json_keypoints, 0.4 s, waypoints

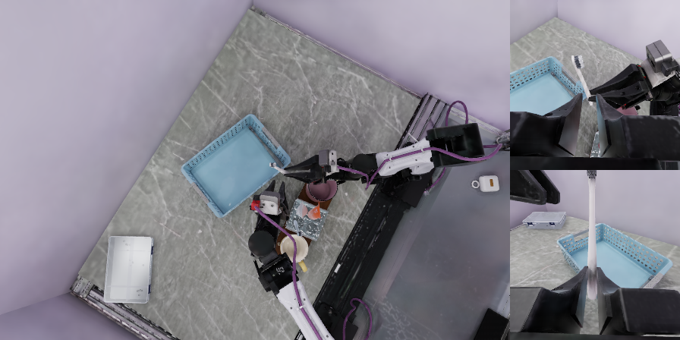R 332 -73 181, 86 50 11, 51 -86 -1, 13. L 341 -10 269, 34 -93 -13, -90 -36 25, 22. Camera 337 130 1233, 8 -15 -99, -86 -50 1
{"right": {"points": [229.6, -134.0, 167.9, 324.0, -59.2, 180.6, 340.8, -87.8, 180.4]}, "left": {"points": [300.6, 101.7, 284.8, 321.8, -17.9, 274.8, 360.0, -2.7, 264.2]}}

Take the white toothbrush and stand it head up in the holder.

{"right": {"points": [230.0, -134.1, 180.5, 325.0, -63.0, 201.1, 335.6, -80.0, 201.0]}}
